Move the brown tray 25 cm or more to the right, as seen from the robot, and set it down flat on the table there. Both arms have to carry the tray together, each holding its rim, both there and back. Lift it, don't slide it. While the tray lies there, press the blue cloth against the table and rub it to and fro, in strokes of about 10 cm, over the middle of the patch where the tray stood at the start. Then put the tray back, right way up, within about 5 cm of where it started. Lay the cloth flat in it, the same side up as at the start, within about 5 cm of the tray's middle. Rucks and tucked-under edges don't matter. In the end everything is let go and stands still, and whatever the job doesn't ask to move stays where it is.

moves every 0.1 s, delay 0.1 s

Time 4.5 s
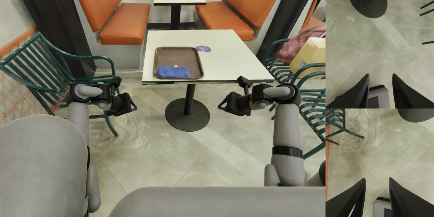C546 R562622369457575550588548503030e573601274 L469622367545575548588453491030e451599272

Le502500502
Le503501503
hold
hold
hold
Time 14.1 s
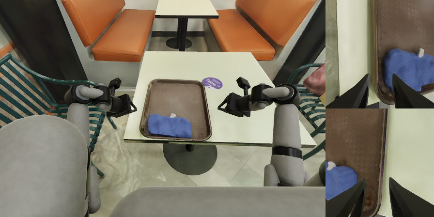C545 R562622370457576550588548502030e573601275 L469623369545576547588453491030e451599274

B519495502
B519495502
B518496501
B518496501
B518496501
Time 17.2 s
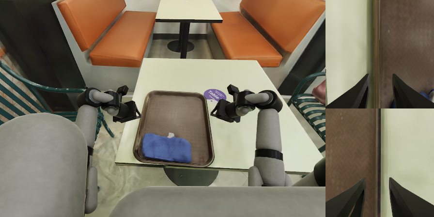C546 R559630369464580548590544493030e565600273 L475631368544580540589456491030e451595274

R493512501e489501498 L504511501e506502500
R491511500 L507511501
R494504501 L506508499
R497504501 L504508498
R497506501 L503507499
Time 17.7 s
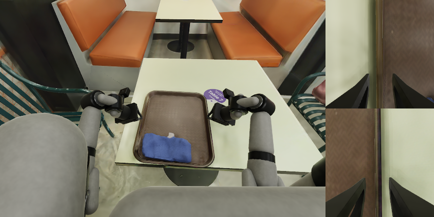C546 R556635369465581548590544492030e562601272 L475635369543581541590457491030e451595274

R496508500e493500499 L505508499
R497508499e491500499 L504508498
R495506499 L504509498
R495503500 L504509498
R497502500 L503506498
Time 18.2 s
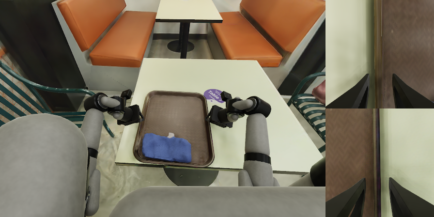C546 R555639369465581547590544491030e560602271 L477638369543580541590457491030e451595273

L502503498
L501501499
L501501499
L501501499
L501501499
L501501499
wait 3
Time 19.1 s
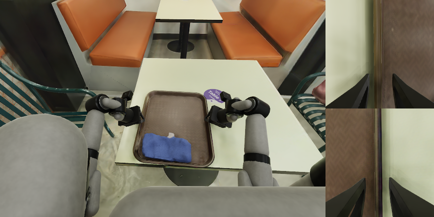C546 R554639370465581548590544492030e560602271 L478639369543580541590457491030e451595273

hold
R500500500500500500470 L500500500499500500470
R500500500499500500470 L500500500499500500470
R501499500499500500484 L499498500500500500484
R500499500500500500491 L500498500500500500491
R500500499500500500491 L500498500500500500491
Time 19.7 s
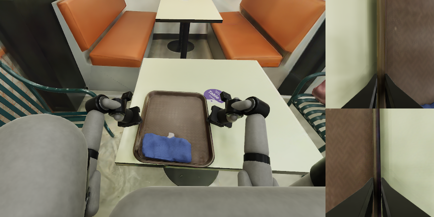C546 R555639370466581548590543491010e560602272 L477640368543581540590457491009e452596273

R500499500500500500491 L500498501500500500491
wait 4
R501488499 L501488500
R502476499500501500491 L502477501
R514472499500502500491 L517475503500502500491
R527473502502503500491 L531476508502503499491
R529477503503502500491 L532479508502503499491
R530485502502501499491 L534487507501503499491e531503510
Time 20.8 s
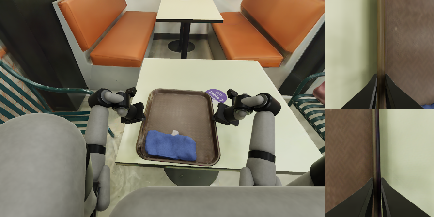C546 R561633367466581547589545488010e561601273 L483633368543582538590457490010e458597276

R536493500501502498491 L536492507e533502509
R539495500501503499491 L541494507501503499491
R539495500 L542496505501503499491
R538495500501502499491 L541496506501503499491e530498507
R538494501501502499491 L542495507501503499491e532497508
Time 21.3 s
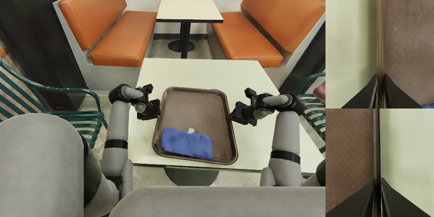C546 R578631366468581548588544484010e572599272 L500632370544582536590458486010e471597279

R538495500501502499491 L541494507501503498491
R539494501501502499491 L542495506501503498491
R538495500501502499491 L541494506501503499491
R539493501502502499491 L542492507501503499491
R538492502502503499491 L542492508501503499491e529490508
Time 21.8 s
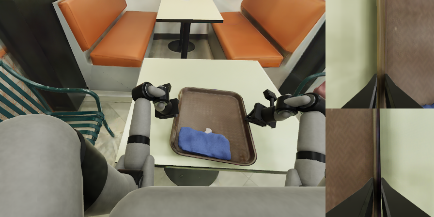C546 R596632364470582549588544480010e584595270 L519633372546582533589457483010e483596282

R539492502502503499491 L543491508502503499491e530489508
R524493503 L528492505
R525494502 L528494504501502498491
R532497501501502498491 L532498505501502499491
R538497500500502498491 L540496506501503499491
